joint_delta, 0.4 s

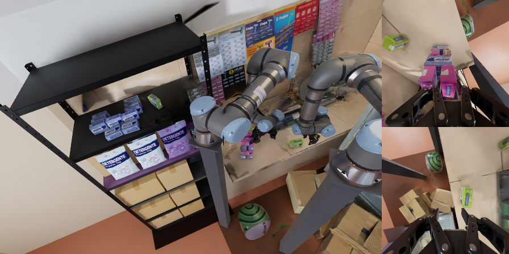R joints -67 -180 -92 2 90 -100, 521 -226 183, 0 1 -100, 84 54 0, 64. L joints -110 -172 -105 -11 114 51, 362 152 251, -13 48 -86, -97 -26 0, 44. Camera -548 -9 1428, 56 41 -72, 42 -89 -19

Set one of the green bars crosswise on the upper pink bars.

R500500500500500500501 L490580491450507541519
